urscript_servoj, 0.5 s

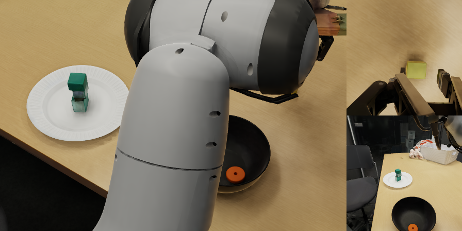R joints -25 39 -14 -83 5 113 -26, 538 -412 66, -17 5 -98, 23 97 1, 49. Camera -187 2 856, 63 -13 -77, -20 -98 0
servoj([-0.4450, 0.6797, -0.2437, -1.4411, 0.0841, 1.9697, -0.4581])
rq_move(113)

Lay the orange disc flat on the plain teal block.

servoj([-0.3836, 0.3283, -0.2416, -1.9068, -0.0159, 2.1242, -0.6366])
rq_move(114)
